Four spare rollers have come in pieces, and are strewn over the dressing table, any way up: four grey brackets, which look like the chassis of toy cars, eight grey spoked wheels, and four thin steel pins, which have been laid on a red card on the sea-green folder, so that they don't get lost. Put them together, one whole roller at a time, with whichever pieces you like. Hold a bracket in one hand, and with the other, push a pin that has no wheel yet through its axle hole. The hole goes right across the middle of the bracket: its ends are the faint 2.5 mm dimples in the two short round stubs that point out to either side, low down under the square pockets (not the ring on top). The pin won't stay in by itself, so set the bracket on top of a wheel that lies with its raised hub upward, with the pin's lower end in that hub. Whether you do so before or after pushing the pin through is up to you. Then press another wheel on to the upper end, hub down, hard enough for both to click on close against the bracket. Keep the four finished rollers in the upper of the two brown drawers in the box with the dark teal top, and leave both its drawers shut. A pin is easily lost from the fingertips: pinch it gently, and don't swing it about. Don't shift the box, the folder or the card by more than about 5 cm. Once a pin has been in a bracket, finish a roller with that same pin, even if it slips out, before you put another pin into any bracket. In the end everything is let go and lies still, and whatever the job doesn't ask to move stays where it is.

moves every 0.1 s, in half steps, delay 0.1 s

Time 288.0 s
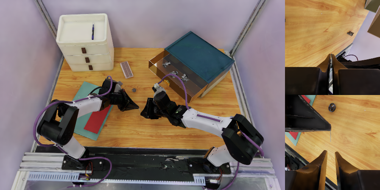C560 R497718350439563548578556526017 L491722361575561525554421528000

L522456501509504490500
L521458499509504490500
L521456499509504490500
L521456499509504490500
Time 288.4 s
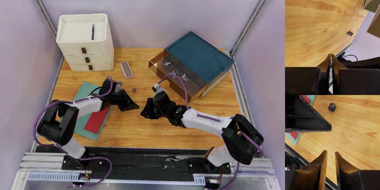C560 R497718350439563548578556526017 L492722361575561526554421528000

L519460500509504490500
L514470504506504492500
L508484506502502495500
L505490502
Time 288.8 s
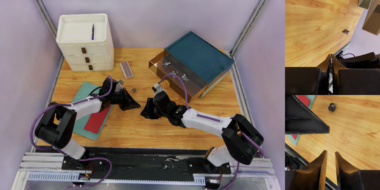C560 R497718350439563548579556526017 L493718361577557527552418525000

L505492502
L503494503
L503498501
hold
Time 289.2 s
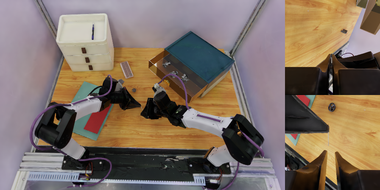C560 R497718350439563548579556526017 L494717361578556527551417524000

L499504498
L499506498
L499506498
L500506500
L500506500
L500504500
L500504500
L505506490
L509508482501498502500
L509510482
L502510482
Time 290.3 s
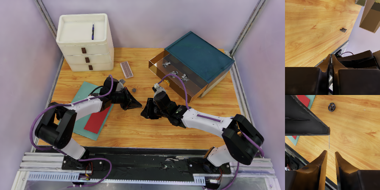C560 R497718350439563548579556526017 L496717360579556526551417523000

L497508484501494502500
L495504487501494502500
L497500484
L499498484503494501500
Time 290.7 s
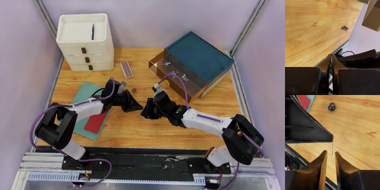C560 R497718350439563548579556526017 L497718357579556525551417524000

L497498484503494501500
L494500487503494501500
L492500494503494501500
L491502499503496501500
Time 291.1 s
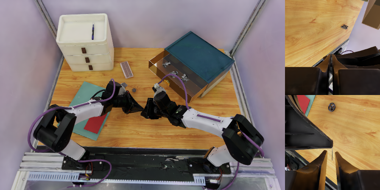C560 R497718350439563548579556526017 L498717356579556526551417524000

L491502499
L490502497
L493502498
L494500500
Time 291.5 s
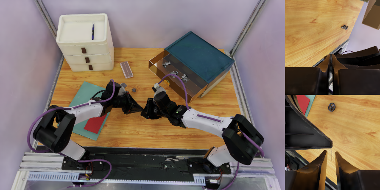C560 R497718350439563548579556526017 L497717355579556526551417524000

hold
hold
hold
R500500500500500500494
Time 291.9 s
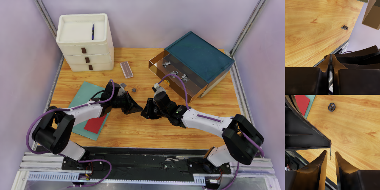C560 R497718350439563548579556526017 L497717355578556527551417524000

R500500500500500500494
R500500500500500500491
R500500500500500500493
R500500500500500500495
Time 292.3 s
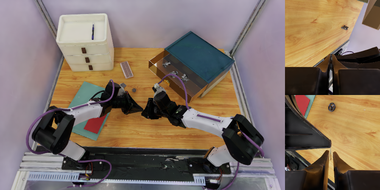C560 R498718350439563548579556526003 L497717355578556527551417524000

hold
hold
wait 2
L500500500500500500514
L500500500500500500512
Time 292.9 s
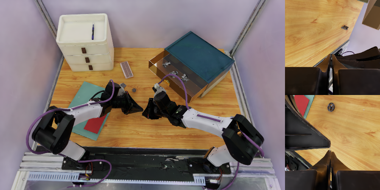C560 R498718350440563548579556526001 L497717355578556527551417524002

L502500499500500500510
L500500500
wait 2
L489496510
L481494517
L479492518
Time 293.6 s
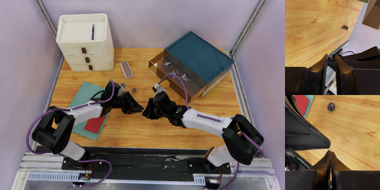C560 R498718350440563548579556526001 L496717356578556528550417525013

L477490514496508499507
L482486508493516498507
L487484506495518498505
R498498501508488506500 L493492498488528496500
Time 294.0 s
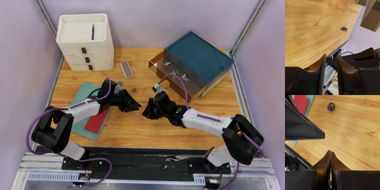C560 R498718350440563548579556526001 L493715359579555527550417524019

R497498499516474509500 L497504486479538495500
R496496499525462512500 L498506482472546493500
R494494502532456512500 L496502476471550491500
R488486502537450515500 L495498468471550489500
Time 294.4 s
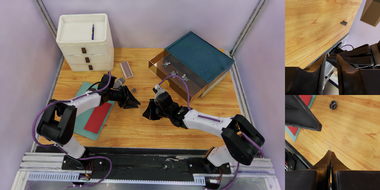C560 R499720349432558545573557537000 L493715361583555510552418523019

R485484499537448517500 L494496464470548487500
R484488497539446516500 L493496462470544487500
R485494494537446515500 L491494463471540489500
R487500492534448512500 L492492465471538489500
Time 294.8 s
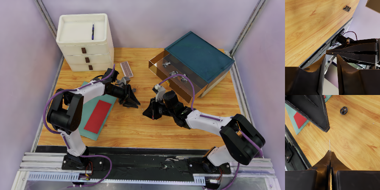C560 R498717350419546537558555560000 L493715359585552489553418520019

R489504491531452510500 L491488467471536489500
R490504491529456509500 L489488468470534487500
R492506490527458510500 L489488468470530487500
R494508489524460509500 L489486468470528487500
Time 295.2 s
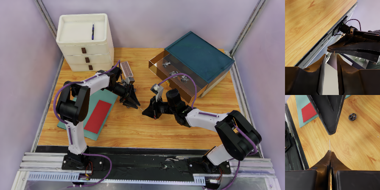C560 R497716350411537526543549576000 L493715357582549471555418518019

R494508489524460509500 L490482470471526489500
R494510489519470506500 L491480474475520490500
R495508491514478504500 L492480475478512491500
R495506493510486503500 L494480477480506492500
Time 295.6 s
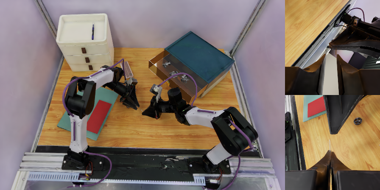C560 R497716349407532517531544585000 L492716356580545460555418516019

R497508497504490501500 L499480484483502493500
R499510498502494499500 L501482491485500494500
R499512498 L502484493485498494500
R500512500 L501486496485498494500
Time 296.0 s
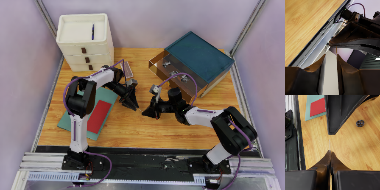C560 R496716349406531515528542586000 L491714354580543458553417517019

R500508500 L500492494489498498500
L499496496491500499500
L497496499
hold
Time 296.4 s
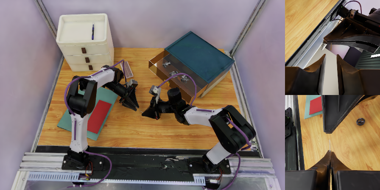C560 R496718349406532514527542586000 L492713354581539456552417522019

hold
hold
hold
hold
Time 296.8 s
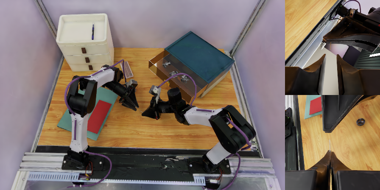C560 R496717349406532514527542587000 L491713354581539456552417522019

hold
L507508495503498501500
L514512491502496499500
L514512491
L517508488
L522498490
L523494488
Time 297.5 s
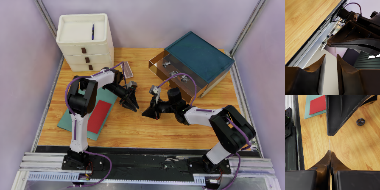C560 R496717349406532514527542587000 L492717354582539458552418524019

L525492485
L525488485
L524488483
R498496501 L522486484506502498500
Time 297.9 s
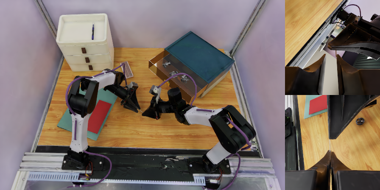C560 R497718349406532514528543586000 L493718354582539458552418525019

R497494503 L519484483506504498500
R497494503 L519484483506504498500
R496494501 L519484481506504498500
R496494501 L519484481506504498500
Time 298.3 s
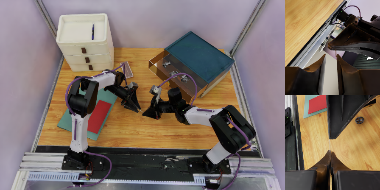C560 R497718349407533515528543586000 L494718354582539459552419526019

R496494501 L519484481506504498500
R496494501 L514484485506504498500
L502490499
R499504496 L494496508
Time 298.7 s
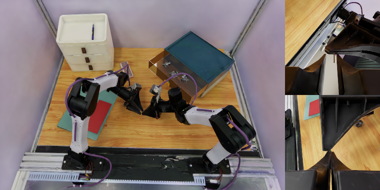C560 R497717350406531515528541587000 L497716350581539457552417521019

R501504496 L494502506
R501504496 L493502505
R501504497 L493502505
R501504497 L495500504
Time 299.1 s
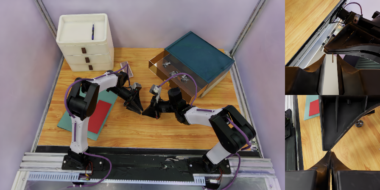C560 R496717349406531515527541587000 L497716351582540458552417522019

R501504497
hold
hold
hold
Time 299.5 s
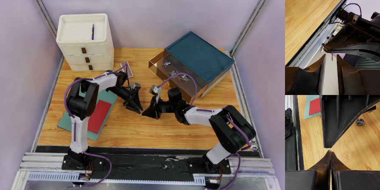C560 R497717349406532515528542586000 L496716351582540458552417522019

L500500500500500500494
L500500500500500500494
L500500500500500500490
L500500500500500500492
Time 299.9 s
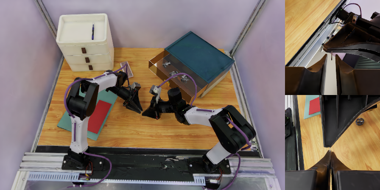C560 R497718349406532515528542586000 L496716351582540458552417522012

L500500500500500500494
L500500500500500500496
hold
hold
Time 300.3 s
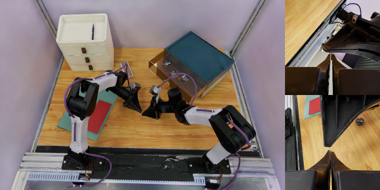C560 R497718349406532515528542586000 L496716351582539458551417522000

hold
hold
R501498502501500502530 L500500500500500500504
R501498502501500502530
R501498502501500502522
